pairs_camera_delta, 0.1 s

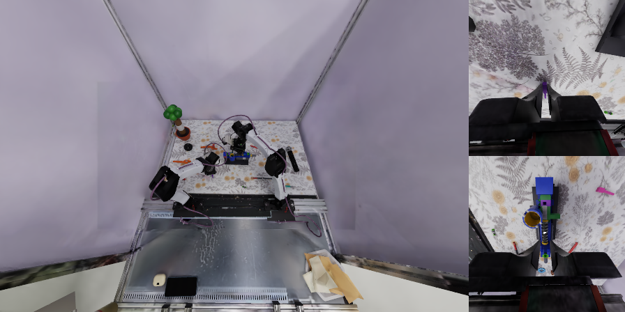R 34 -32 982, -34 47 82, 4 -86 51, 24. L -166 126 1024, -3 15 99, 98 -17 5, 9. Camera 972, 0 -50 -87

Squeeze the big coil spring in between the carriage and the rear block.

R: rotation rx=-0.1 ry=+0.1 rz=+0.0 grip=-2 | L: position x=-9 y=+4 z=+1 rotation rx=-0.5 ry=-2.1 rz=+1.2 grip=-9
